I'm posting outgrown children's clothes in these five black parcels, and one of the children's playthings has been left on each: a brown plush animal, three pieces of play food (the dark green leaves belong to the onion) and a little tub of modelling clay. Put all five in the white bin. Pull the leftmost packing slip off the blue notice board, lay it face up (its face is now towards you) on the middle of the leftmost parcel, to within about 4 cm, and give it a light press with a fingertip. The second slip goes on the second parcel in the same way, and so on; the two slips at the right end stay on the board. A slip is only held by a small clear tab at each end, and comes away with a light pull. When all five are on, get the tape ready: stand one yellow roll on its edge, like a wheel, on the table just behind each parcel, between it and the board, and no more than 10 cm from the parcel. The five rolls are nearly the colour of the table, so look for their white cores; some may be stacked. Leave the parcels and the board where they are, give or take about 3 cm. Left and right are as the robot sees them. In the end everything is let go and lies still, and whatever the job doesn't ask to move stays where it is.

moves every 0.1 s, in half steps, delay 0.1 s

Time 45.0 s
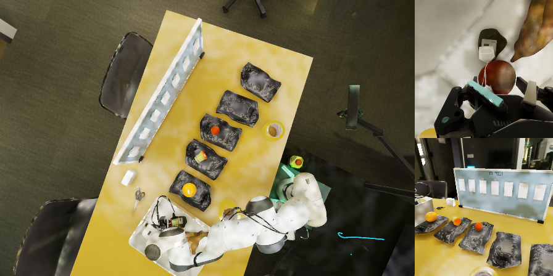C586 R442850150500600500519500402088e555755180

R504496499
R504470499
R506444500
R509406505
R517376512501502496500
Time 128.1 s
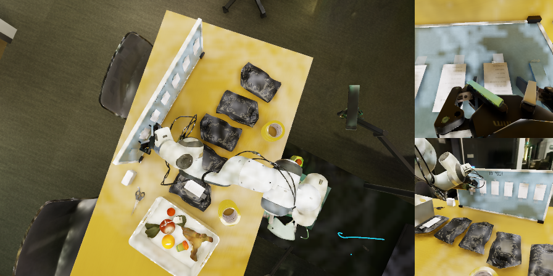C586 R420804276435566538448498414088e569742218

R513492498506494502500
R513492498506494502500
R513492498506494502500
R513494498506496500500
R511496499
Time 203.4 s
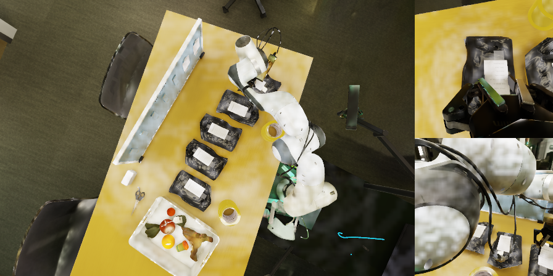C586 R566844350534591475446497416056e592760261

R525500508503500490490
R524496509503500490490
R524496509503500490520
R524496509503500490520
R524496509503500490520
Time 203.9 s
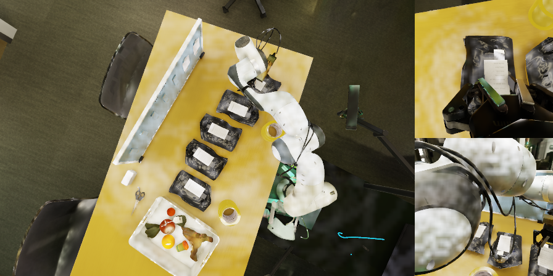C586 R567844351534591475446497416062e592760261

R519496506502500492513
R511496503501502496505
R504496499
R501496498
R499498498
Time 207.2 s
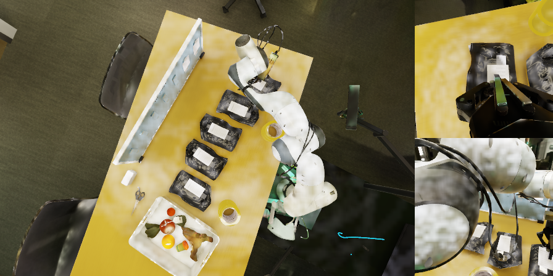C586 R570840351538589476446500416001e592760261

R498502501
R496502501
R496502499
hold
hold
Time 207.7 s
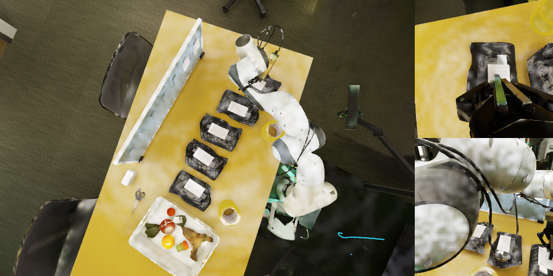C586 R569840351537590476447500415001e592760261

hold
R498506499
R499512498
R499514498
R499516498
R501516498501500498500
R500514500
R500514500
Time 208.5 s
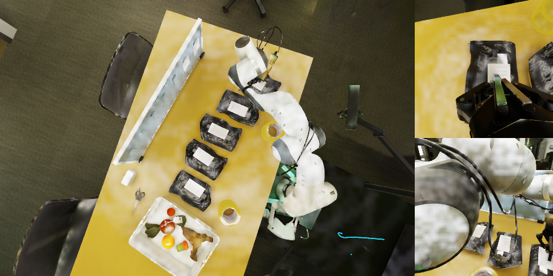C586 R569843351538590476447500415001e592759261

R500514500
R500514500
R500516500
R500520500
R500522500
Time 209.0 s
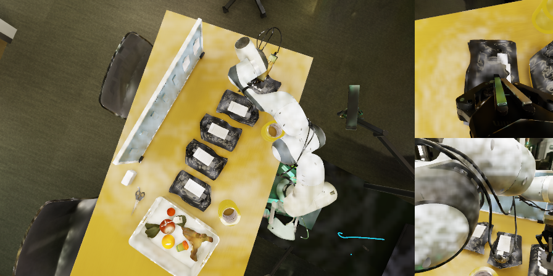C586 R569844351537590477447500415001e592759261

R500526500
R500530500
R500532500
R500500500500500500500
hold
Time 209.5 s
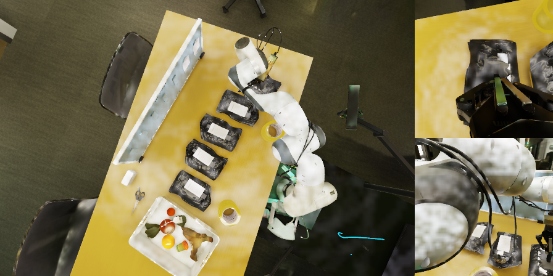C586 R569844351537590477448500415001e592759260

hold
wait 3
R500492500
R500480500
R500446500500500500540
R500414500500500500540
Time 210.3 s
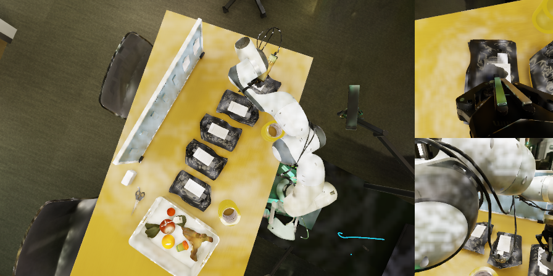C586 R569842351537590477448500415003e592758260

R501422498498500499540
R501442496498500499540
R501470496496500499540
R501490496495502496532
R501496496495502496524
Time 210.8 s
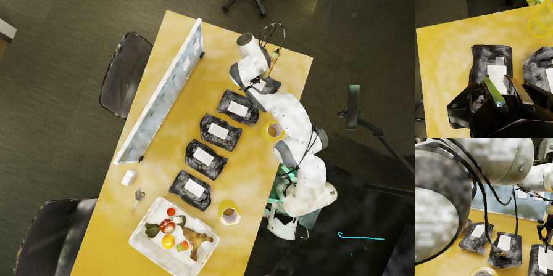C586 R569833351537591479448501415047e593756259

R501496498497502497515
R498498501498502499506
R497500503
R497502503
R497502503
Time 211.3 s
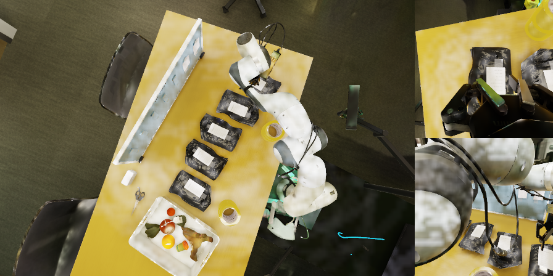C586 R570832351537590477447500415062e592757259

R497502503
hold
hold
hold
hold
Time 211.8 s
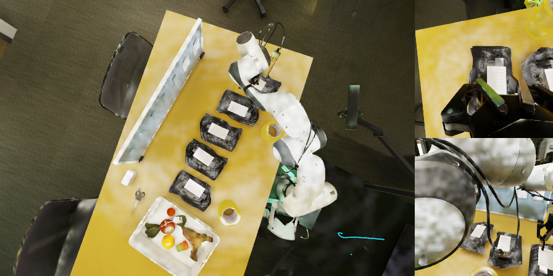C586 R569833351537590477447500415062e592758260

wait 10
R503498489499504498500e499494496
R507498464497514497500e502480486
R512496426494532494500e504460472
R520492385490552491500e510436453
R529484344485570487500e518412432
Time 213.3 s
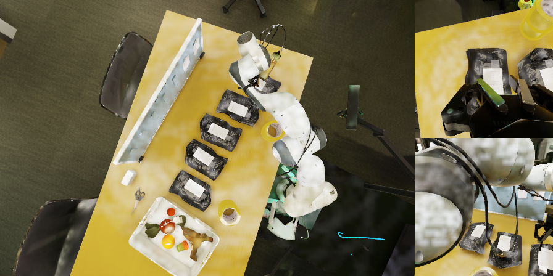C586 R570833345535588469438497421062e592755257

R536476312482584484500e528396416
R541470291479592481500e538388403
R539466282477596480500e545386393
R532466286475592480500e550394390
R523470302474584482500e552406397
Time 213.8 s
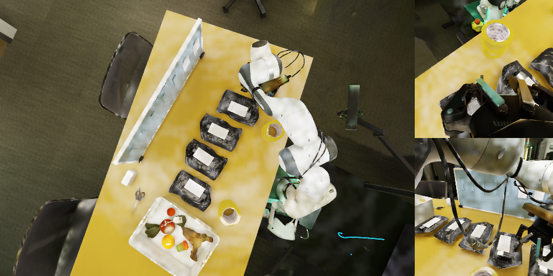C586 R575828312518578440406495465062e596742247

R514476331478570483500e549424408
R507484375485550487500e539444428
R504492418493532489500e526462449
R500496452499518491500
R497500474500510492500
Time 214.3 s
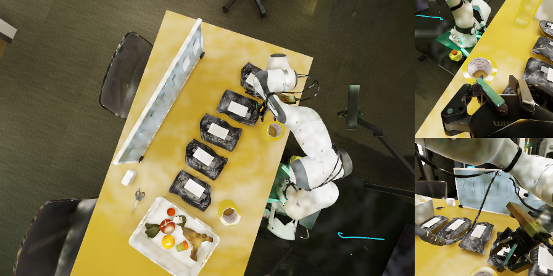C586 R577824292502570429400497494061e602733237

R496504484502508492500
R497504491502506494500
R498504493504506495500
R499502496504506495500
R498502499505504497500
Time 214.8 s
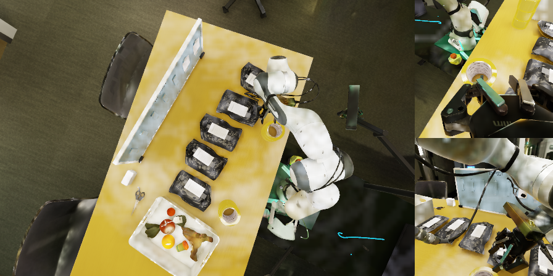C586 R577825290502569428400500496061e602732235

hold
hold
hold
hold
hold
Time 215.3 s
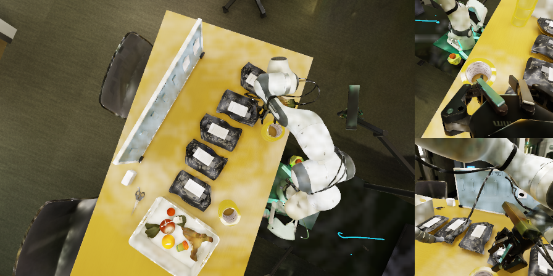C586 R576825290502571429400500498061e603731234

hold
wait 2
R503518490
R506536479
R507544469
R507544462
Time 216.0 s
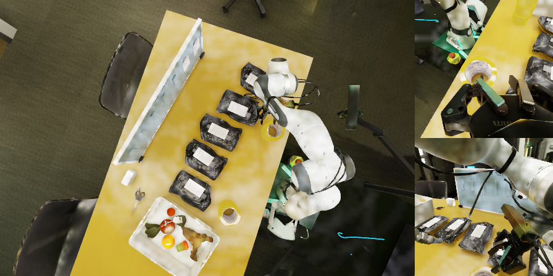C586 R577829288502571429400500498061e603731233

R506536460
R505530462
R505526462
R503524463
R502514471
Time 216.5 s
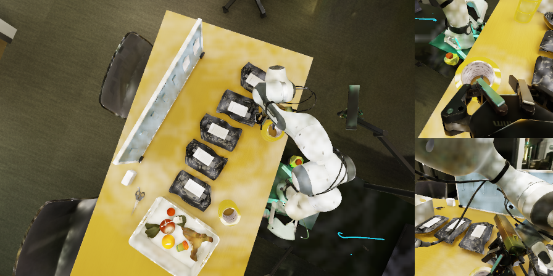C586 R577836282502570429400501498061e603730232

R501506482
R501498490501498502460
R501496496501498502460
R501496498499498502460
R501496498500498500460
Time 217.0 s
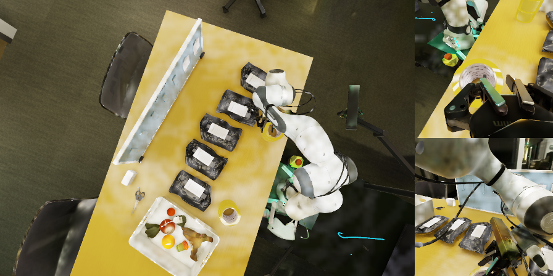C586 R577837280502571429400500498040e604729230

R501498498500498500461
R502498499500498500469
R502500499500500500478
R504500499500500500478
R504500499500500500478
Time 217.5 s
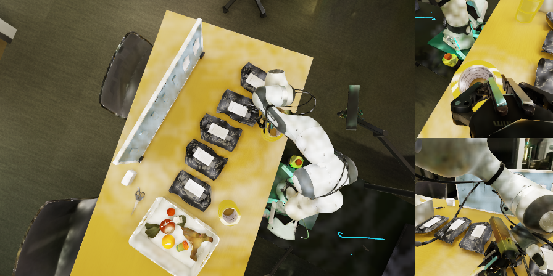C586 R577837280502571429400500497023e604729230

R504500499
R504500501
R504500501
R504500501
R503470503
R501440502
R489402524511500499490
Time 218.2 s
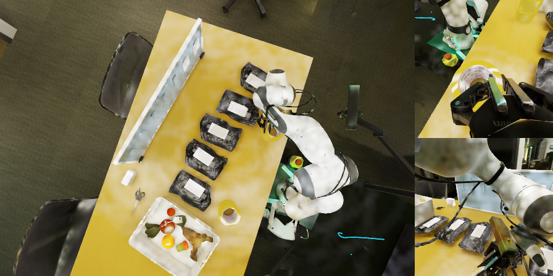C586 R577836280501571430400500498023e605728229

R475370541517500499490
R462378562526500496490
R454400570531500495490
R453428571531500493490
R448454576531502493490
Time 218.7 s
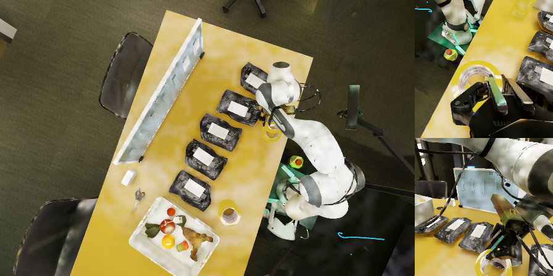C586 R572818290499582443400498498023e608726223

R445470586535502494490
R445478584533502493490
R445480586535502494490
R442482589538504493490
R445484586535504494490
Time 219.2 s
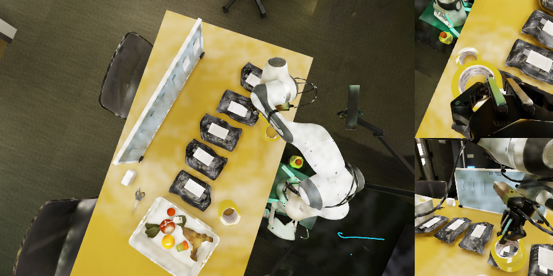C586 R563814304499593463400499499023e607725222

R443488585535502494490
R442492589535502494490
R445496586533502493490
R442504589535504494490
R438510592535504494490
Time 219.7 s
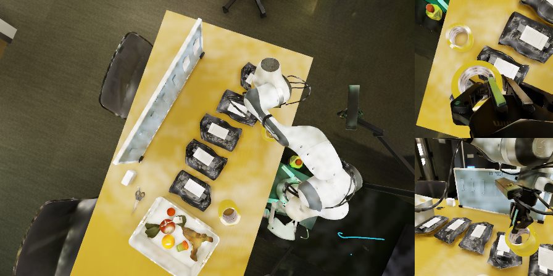C586 R554812318499599486400499500023e605725221

R442514589533504493490
R440520588533504493490
R438522592535504494490
R439524590535504496490
R439528590535502496490
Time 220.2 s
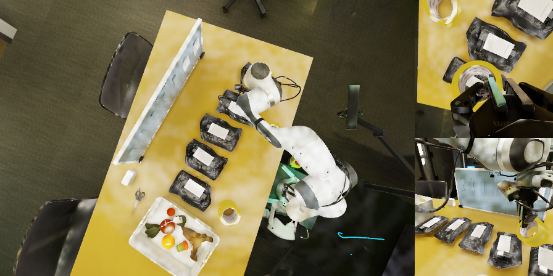C586 R544814333500600509400500501023e602727223

R439532590535502494490
R442536587535504494490
R440540588535504496490
R440544588535504496490
R443546589535504496490
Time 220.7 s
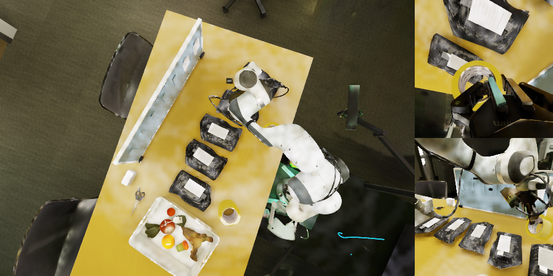C586 R535819347500595531400499502023e596730228

R445548592535504494490
R444550594537504495490
R442550595537504495490
R454538576526502496490
R452540575526502496490
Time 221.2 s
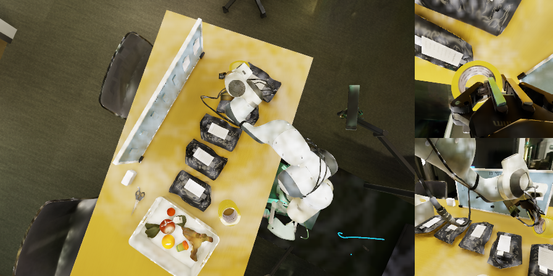C586 R527827359501587550400499503023e589736233

R452540582531504495490
R447544591535504494490
R452540575529502494490
R455548566525502493490
R462546555521500494490
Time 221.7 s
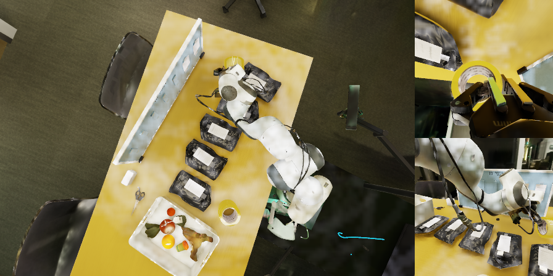C586 R521835369501578562400498505023e580743238

R468544551519500493490
R470540545516500495490
R473532542516500495490
R474524538514500494490
R476518532514500494490
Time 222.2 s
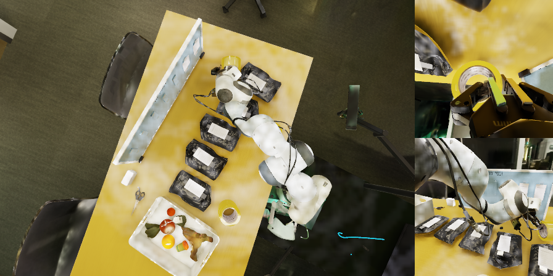C586 R519843373502575567400498505023e575750241

R477516528512500493490
R480516523511500493490
R481516521508498494490
R482516519508498494490
R483510520508498494490
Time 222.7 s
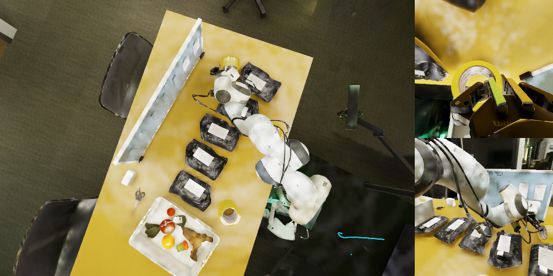C586 R518846374502574568400498506023e572753242

R484508518508498494490
R485508516508498494490
R485508516508498494490
R485508516508500494490
R485506514506500494490
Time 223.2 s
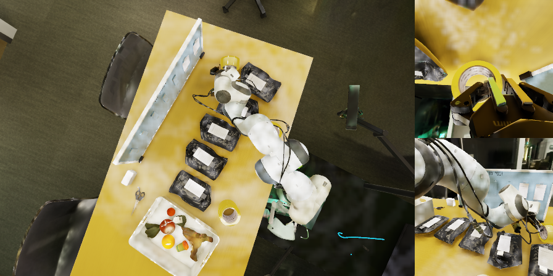C586 R518846375502573569400498505023e572754242

R486506512506500495490
R489506509
R496504507
R501504504
R504504501
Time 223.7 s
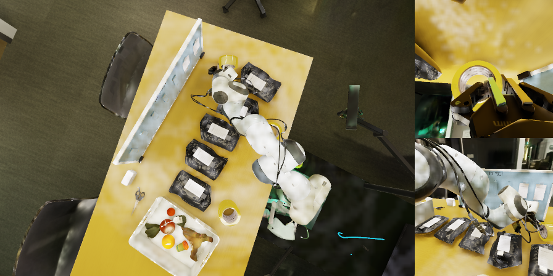C586 R516847377503571571400499505023e569756242

R504504499
R504504499
R504504499
R504504499499500498523
R504504499499500498523
R504504499499500498523
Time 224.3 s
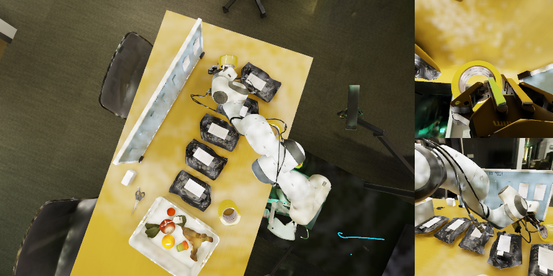C586 R516847377503571571400500505030e569756242

R502500499499500498515
R500494500500500500507
R500490500
R500492500
R501494498
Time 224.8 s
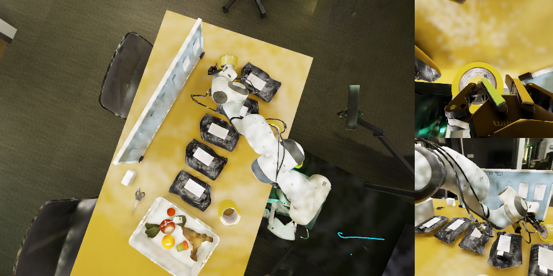C586 R516848377504571571400500505046e569757242

R501496498
R501496498
R501496496
R501498496
R502480480
R500464465
R501448442
R504438420496500499500
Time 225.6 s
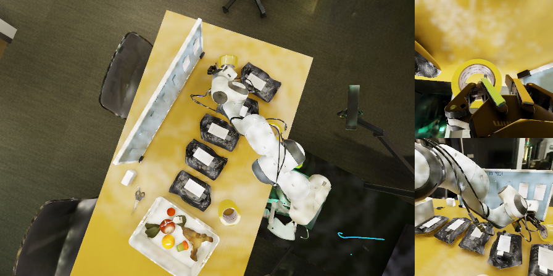C586 R515843376503570571400500504046e571754240

R521450402484498497500
R540466391472496496500
R547482401468492494500
R554496399460488494500
R558504399454486492500
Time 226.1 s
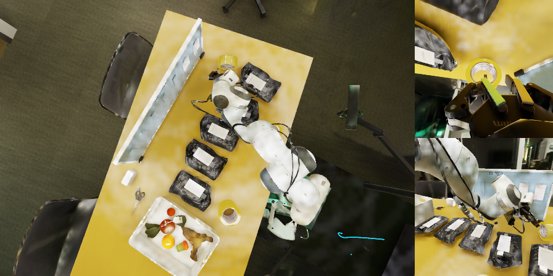C586 R519835363506577564400505503046e577743234

R547508414462488495500
R546508412459486496500
R547510408457484495500
R539512420463486497500
R542508419461486497505
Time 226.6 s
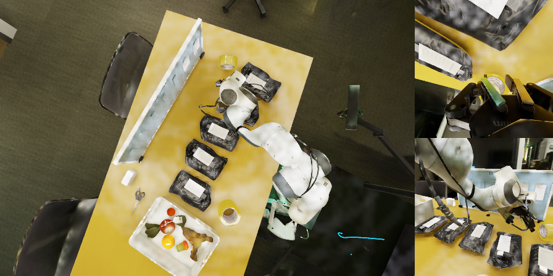C586 R529836350507589545401511494046e587736231

R548508412457486495505
R538508424463488497500
R538506422463488499500
R543506415459488498500
R535508427465488500500
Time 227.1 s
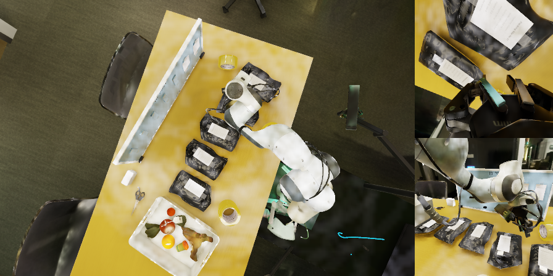C586 R537836338511596525402515486051e592732229

R538506424463488499500
R542506419459488498500
R532508430464490502500
R534506429462488501500
R538506424460488500500
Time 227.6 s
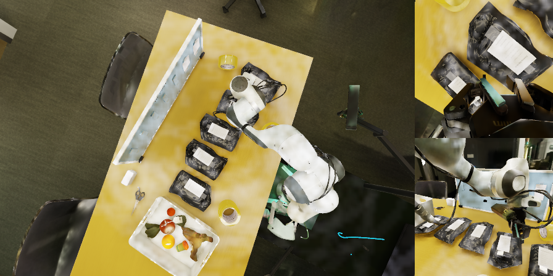C586 R546837326516599504404517476051e595730227

R528504435466490502500
R529502433464490502505
R533502426460490500505
R522502440466492502500
R525502439464490502500
